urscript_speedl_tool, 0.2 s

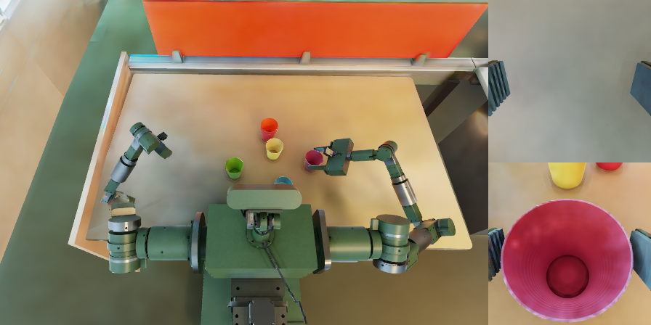R 311 1115 600, -72 63 27, 35 -1 94, 86. L -354 1108 650, 2 95 30, 73 19 -66, 86. Camera 1197, 0 89 46, 100 -1 0

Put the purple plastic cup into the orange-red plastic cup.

speedl(in_tool([-0.001, -0.001, 0.002, 0.01, -0.02, 0.01]), a=5) # right
rq_move(62) # right
speedl(in_tool([0.000, 0.000, 0.000, 0.00, 0.00, 0.00]), a=5) # left
rq_move(3) # left
